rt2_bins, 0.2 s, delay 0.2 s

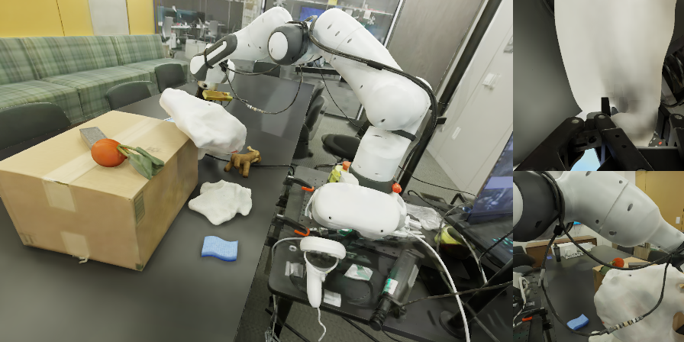R 715 -354 194, 17 5 -98, 55 83 14, 43. Camera 179 679 651, 18 -84 -52, -95 -29 14

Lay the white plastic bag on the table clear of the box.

0 99 130 165 128 128 128 237
